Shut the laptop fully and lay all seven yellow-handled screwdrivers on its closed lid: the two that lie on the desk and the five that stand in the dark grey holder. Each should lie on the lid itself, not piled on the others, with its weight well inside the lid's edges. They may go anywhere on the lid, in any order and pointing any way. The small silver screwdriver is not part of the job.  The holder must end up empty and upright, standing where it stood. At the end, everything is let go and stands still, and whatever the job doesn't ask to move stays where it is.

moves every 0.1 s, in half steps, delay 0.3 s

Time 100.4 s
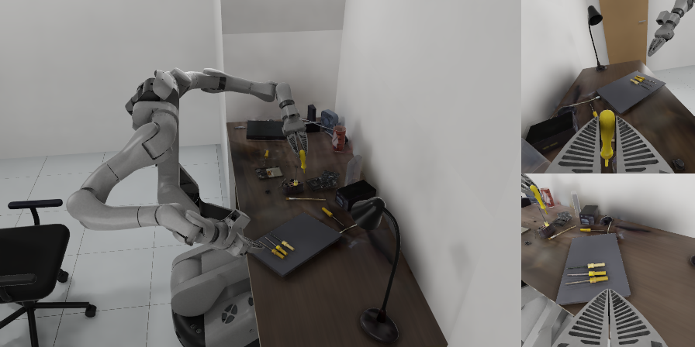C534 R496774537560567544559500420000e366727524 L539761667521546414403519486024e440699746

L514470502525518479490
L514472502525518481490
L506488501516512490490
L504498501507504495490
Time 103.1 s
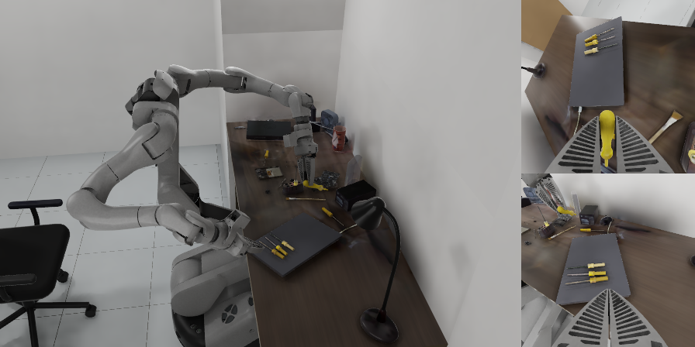C534 R496774537560567544559500420000e366727524 L542776628510581443448553567024e468690725

L438532382526574459490e538470394
L436534400528574460490e529468397
L439534420528570464490e520468402
L445532435527566468490e512470407
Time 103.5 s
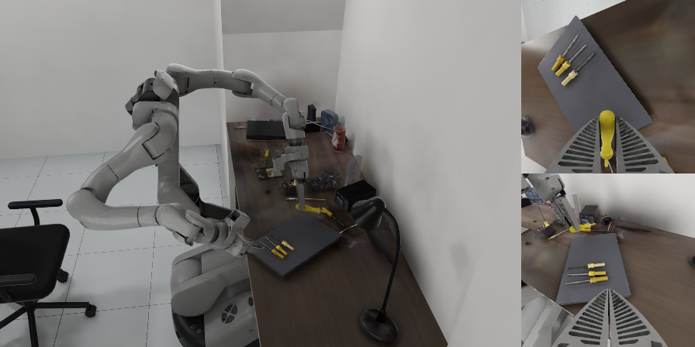C534 R496774537560567544559500420000e366727524 L534786603511589456503544590024e478686705

L454530453524560471490e506474416
L464526468522550475490e500478429
L475518480519540481490e498482443
L478512485516530486490e496486455
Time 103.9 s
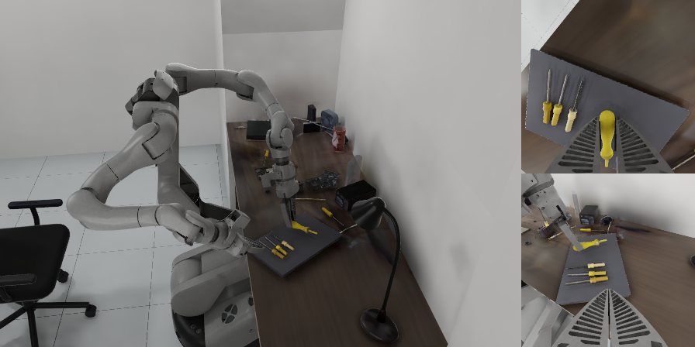C534 R496774537560567544559500420000e366727524 L524794590516593468553519583024e482681687

L487508492509518491490e498490471
L494502497505508497490e498494488
L496498497
hold
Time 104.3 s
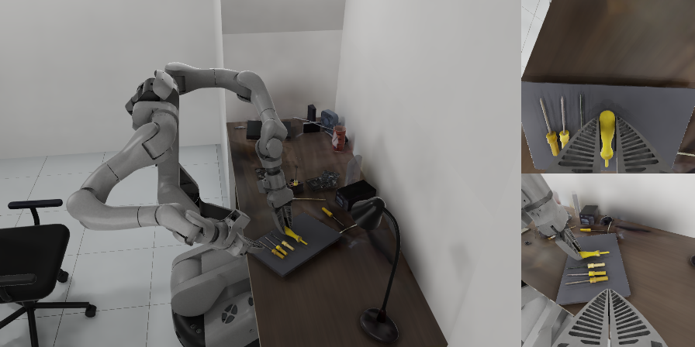C534 R496774537560567544559500420000e366727524 L519799587521595475573501568024e482678677

hold
hold
hold
hold
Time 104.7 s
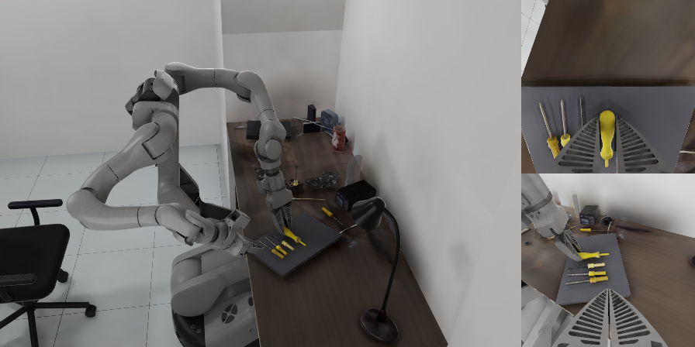C534 R496774537560567544559500420000e366727524 L519799586521595476575500566024e481677675

hold
L500498500500500500514
L500498500500500500511
L500486500500500500510
L498476500
L494466499
L494460501
L496464501
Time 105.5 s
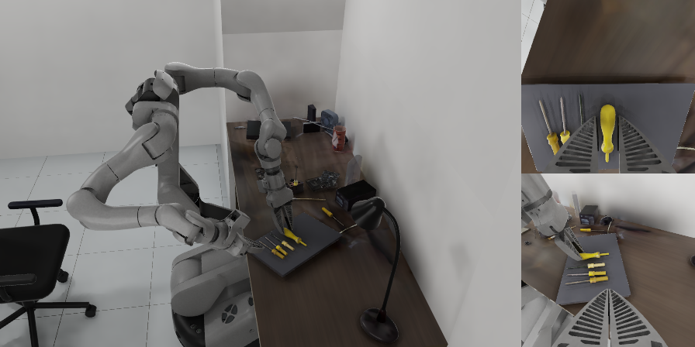C534 R496774537560567544559500420000e366727524 L520797586522595476575499566033e481676675

L496470501
L494464501
L494456501
L496472501
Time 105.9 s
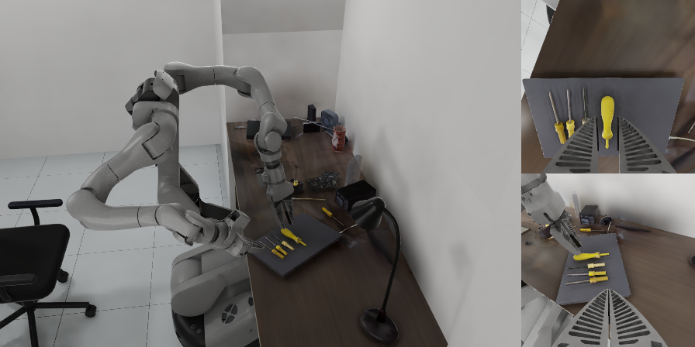C534 R496774537560567544559500420000e366727524 L520790586522595476575499566033e481672676

L496492501
L494502501
L492502501
L494502499
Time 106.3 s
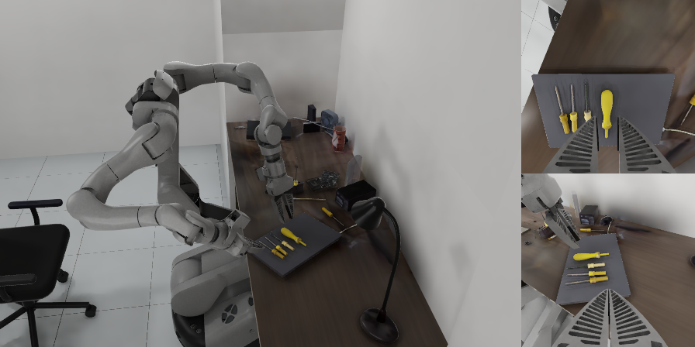C534 R496774537560567544559500420000e366727524 L520783586522594476575499566033e480668677

hold
hold
hold
L497502506497496504500e501502510
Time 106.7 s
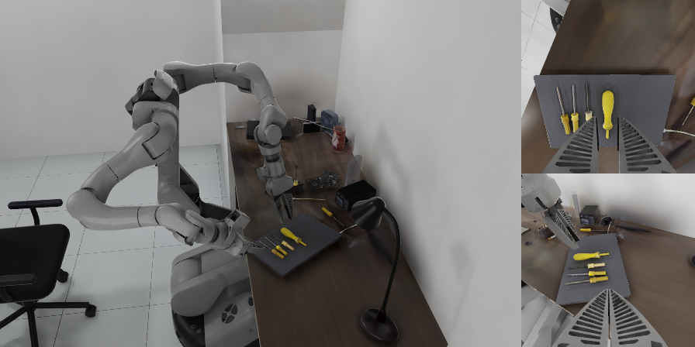C534 R496774537560567544559500420000e366727524 L519784586522595476575500566033e480668677

L491506521492486513500e503502535
L482510540482472526500e502504567
L478508553475460535500e498506597
L483500564470448540500e489508618
L488490567465438543500e477510628
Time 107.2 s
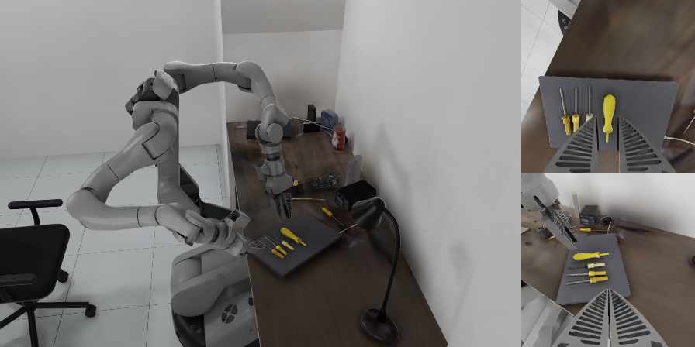C534 R496774537560567544559500420000e366727524 L517784589517595473570508571033e480668682

L498480566463430543500e462510634
L511472566464428541500e451512628
L521470566467432536500e445512615
L525472562471440530500e443512597
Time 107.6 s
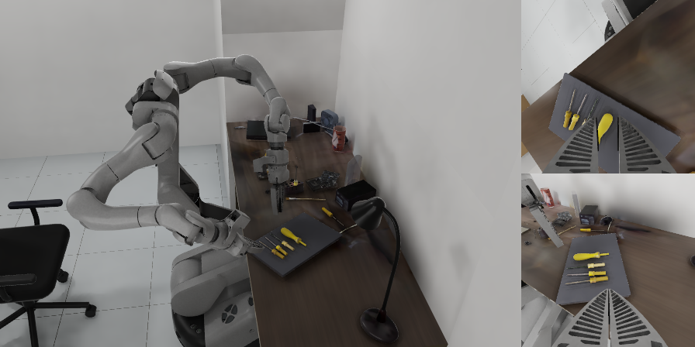C534 R496774537560567544559500420000e366727524 L511784600502590456533541585033e477670703

L523478550476452523500e451510572
L517488533486470514500e467506544
L510496516495488505500e485502518
L505498505
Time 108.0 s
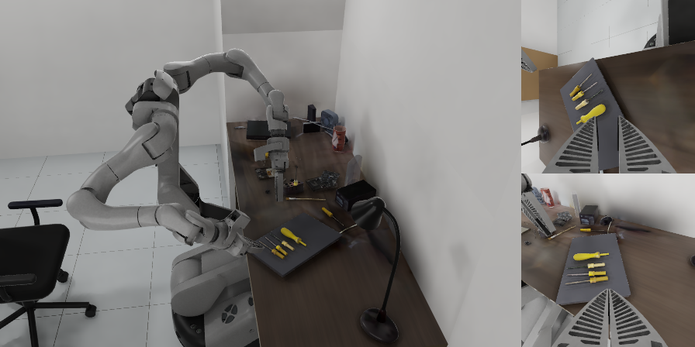C534 R496774537560567544559500420000e366727524 L514778611504578438483562577033e468672724

hold
hold
hold
L497502504497496504500e495502505
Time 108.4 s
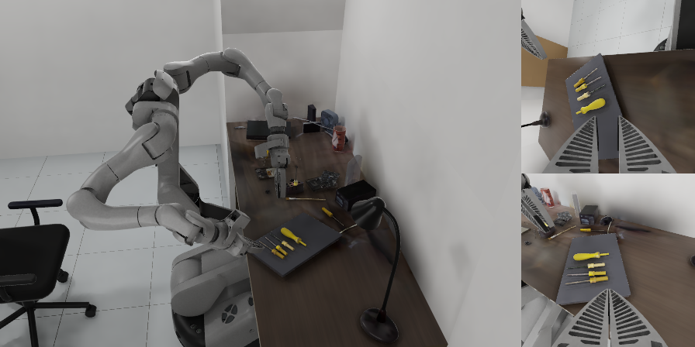C534 R496774537560567544559500420000e366727524 L515777614506576435474564572033e465673729

L480508509492492513500e490506513
L461516519484484526500e482512524
L448516525476474537500e471518532
L451508533469462546500e462522541
L462496537462452551500e453526546
L487486547458442552500e444528548
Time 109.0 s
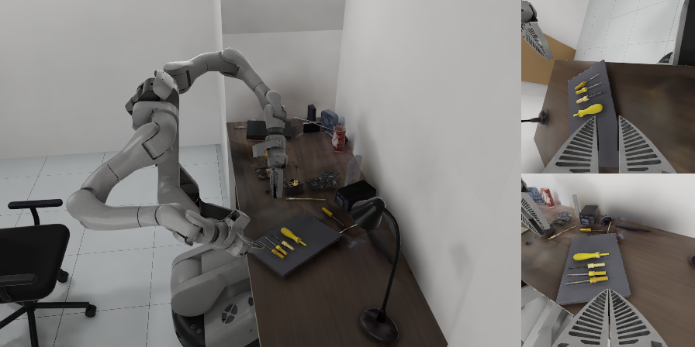C534 R496774537560567544559500420000e366727524 L510779616502571430459565564033e462674732

L513482561456434552500e436530547
L537486582454426550500e431532546
L555496607457420546500e427532542
L566512631461418543500e426528538
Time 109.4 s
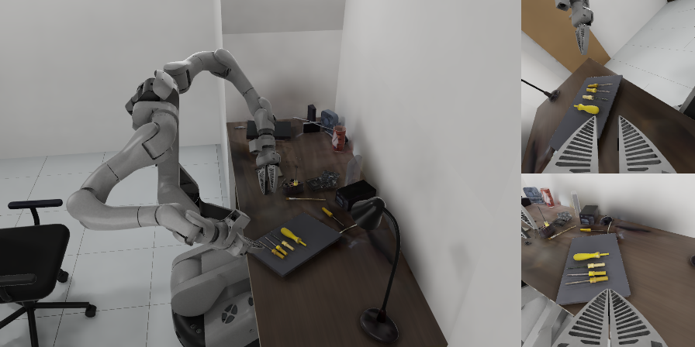C534 R496774537560567544559500420000e366727524 L504778624508550414419554524033e453680740

L563524647466420538500e429526532
L547536650473426532500e434524525
L530540640480436525500e443518518
L516530611486452516500e456514512
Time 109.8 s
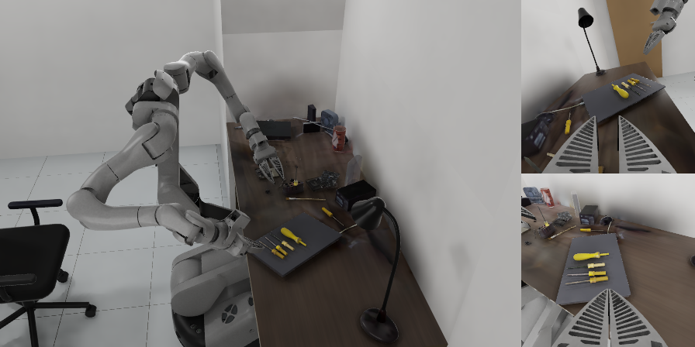C534 R496774537560567544559500420000e366727524 L515779647544533417411522461033e439686748

L508518568491472509500e473510506
L502508529495488503500e488504502
L501504508
hold
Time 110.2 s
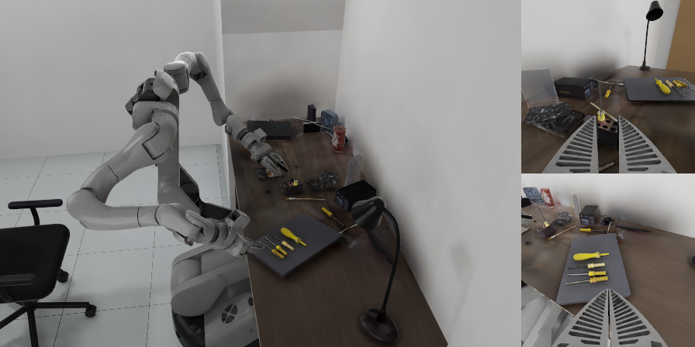C534 R496774537560567544559500420000e366727524 L520787672569532435431501427033e429689752

hold
hold
hold
L517510492502500500500e521502495
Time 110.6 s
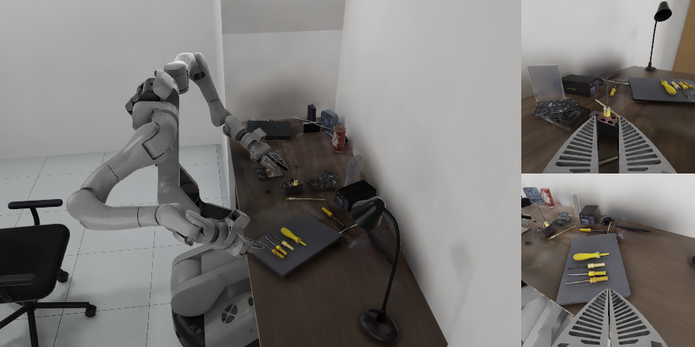C534 R496774537560567544559500420000e366727524 L521787674571532437434500425033e429690751

L556528464504502501500e566518477
L582540423e601538458
L555546413497502504500e585542458
L512534445e542528476
L490528484
L488524500503502505500
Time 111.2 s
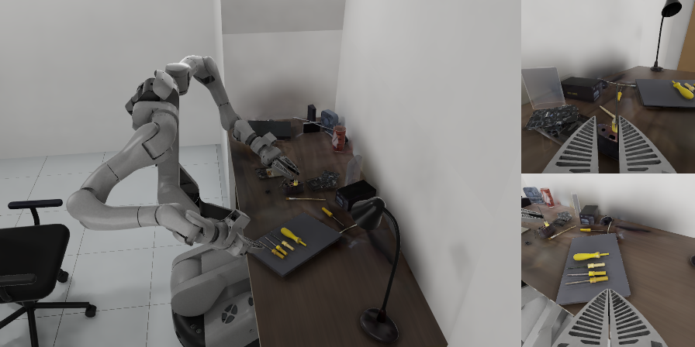C534 R496774537560567544559500420000e366727524 L534789666572531438434502425033e439693748

L488522502503502505500
L490522503503502505500
L490522503503500505500
L490522503503500505500
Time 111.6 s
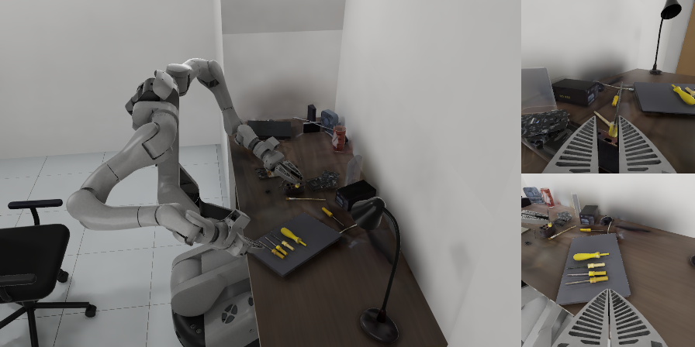C534 R496774537560567544559500420000e366727524 L536790661572530437434500425033e444696745

L490522503503500505500
L489522504503502505500
L489522504503502505500
L490522503503500505500
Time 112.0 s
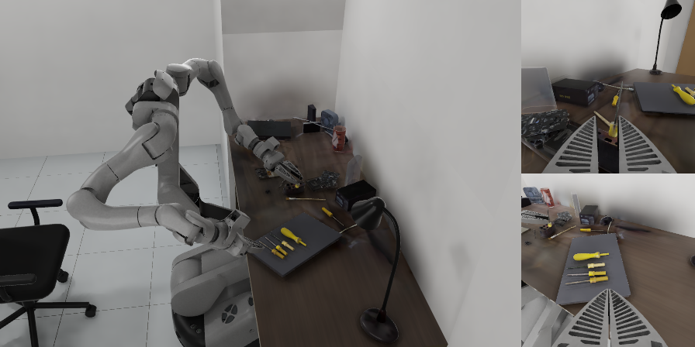C534 R496774537560567544559500420000e366727524 L536790661572530437434500425033e444696745

L490522503
L490522503
L487522504503502505500
L487522504503502505500
L493510505503502505500
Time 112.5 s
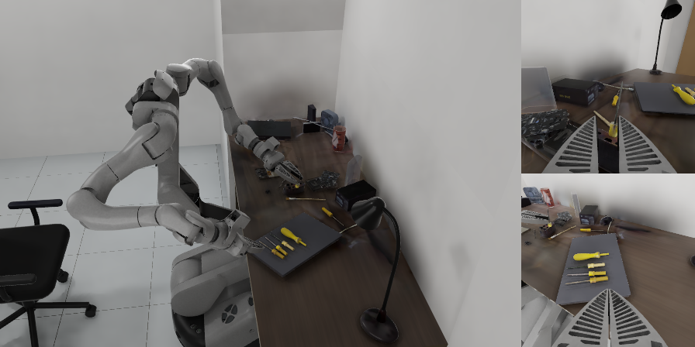C534 R496774537560567544559500420000e366727524 L536790661572530437434500425033e444696745

L497498506
L493498509
L488498510
L485500508
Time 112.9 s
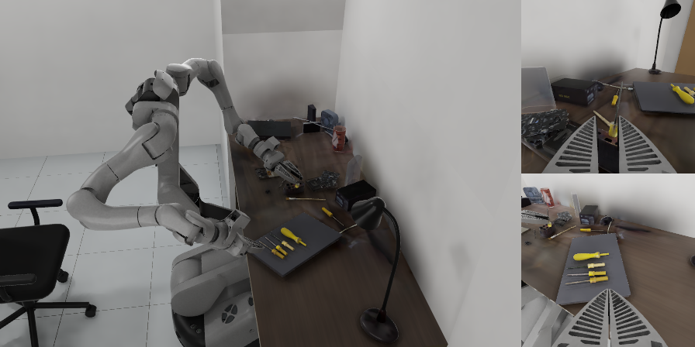C534 R496774537560567544559500420000e366727524 L536790662571531436433500425033e444695745

L483498506
L484498502
L488498498
L486498496
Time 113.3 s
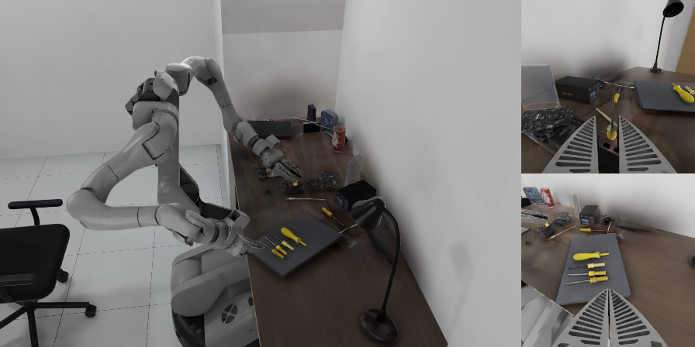C534 R496774537560567544559500420000e366727524 L535790664571532438434499425033e442694747

L484498496e504492499
L482498497e504490499
L492488497
L496490497
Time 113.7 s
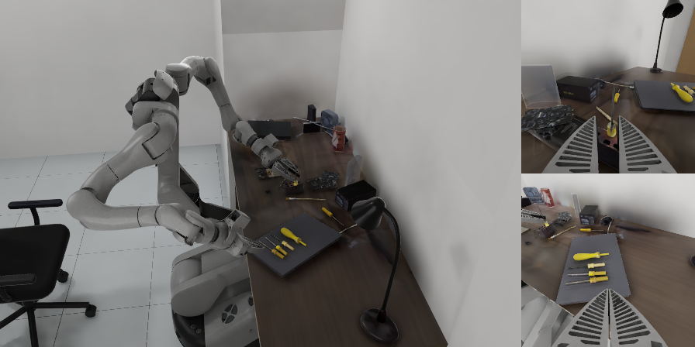C534 R496774537560567544559500420000e366727524 L533790665571533438434498425033e440693747

L495496495
L493498493
L493498493
L493498493
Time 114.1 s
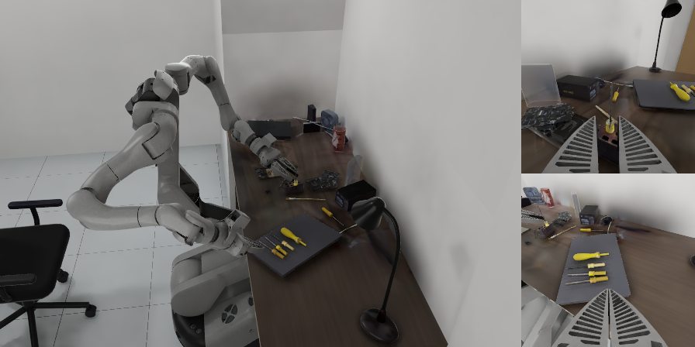C534 R496774537560567544559500420000e366727524 L532789666571533438434499425033e440692747

L493498493
L495498493
L497500495
hold
hold
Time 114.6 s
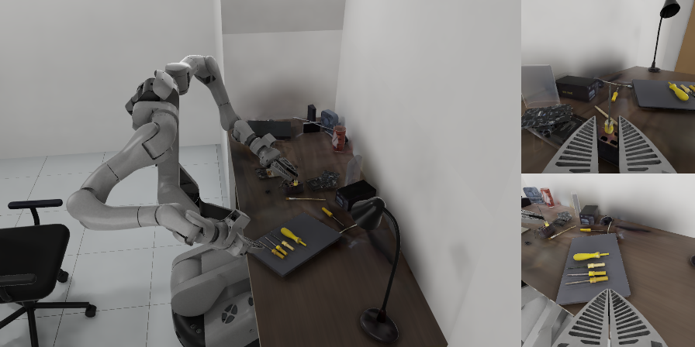C534 R496774537560567544559500420000e366727524 L531789665571532437434499425033e440692747

hold
L503506494502500500492
L507510491502500500492
L510512487
L513510492
L513508496
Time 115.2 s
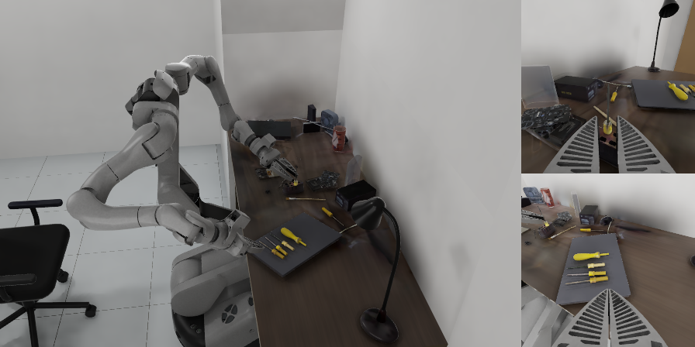C534 R496774537560567544559500420000e366727524 L531790665570533437433500425027e441692747

L512506498
L514506500
L514504502
L512506502
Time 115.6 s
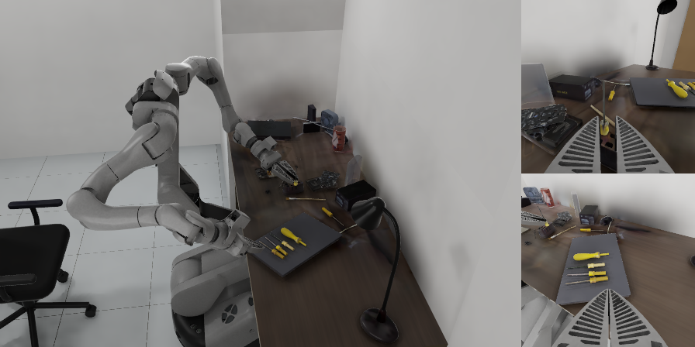C534 R496774537560567544559500420000e366727524 L532792662570533436432500426024e444693746

L514506502
L512504504
L509500505
L509498505
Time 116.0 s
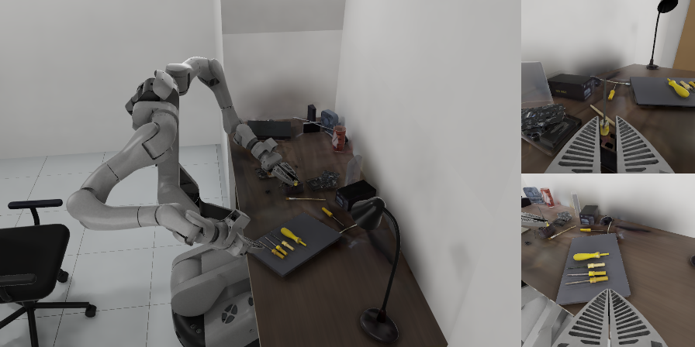C534 R496774537560567544559500420000e366727524 L533793661570533436432500426024e445694745

L509498505
L507498505
L504500503
hold
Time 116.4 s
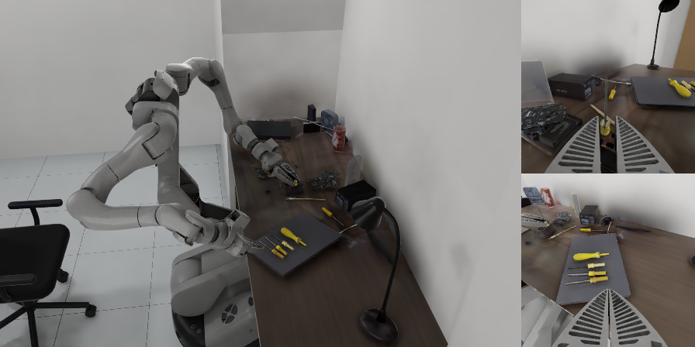C534 R496774537560567544559500420000e366727524 L534793661570533437433500426024e446695744

hold
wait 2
L500498500500498500476
L500498500500500500476
L499496504500500500487
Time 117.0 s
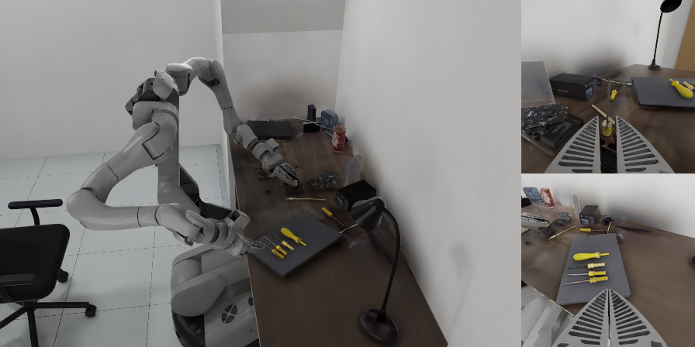C534 R496774537560567544559500420000e366727524 L534793662570533437433500426024e446695744

L503496510500500500487
L503490510500500500487
L501484506
L498480502
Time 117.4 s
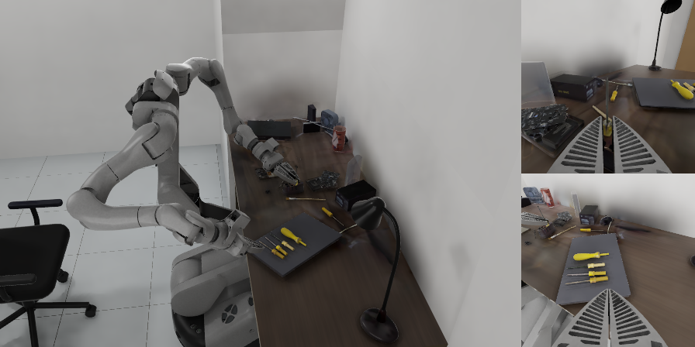C534 R496774537560567544559500420000e366727524 L535793662571533437433500425014e445694744

L496478499
L498478500
L498478500
L496478497
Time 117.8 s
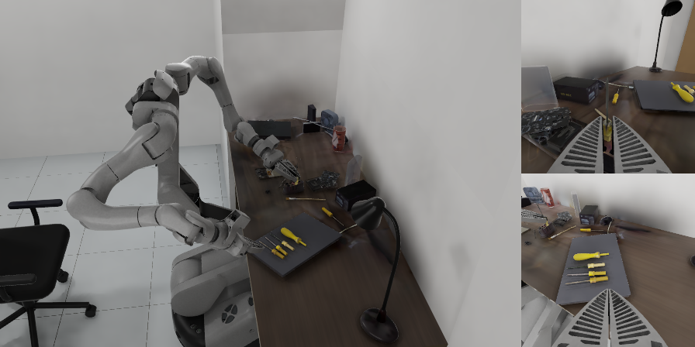C534 R496774537560567544559500420000e366727524 L535789663571532437434500425014e444692746

L496478497
L496476497
L494472497e493474503
L497480495509506495490e502472500
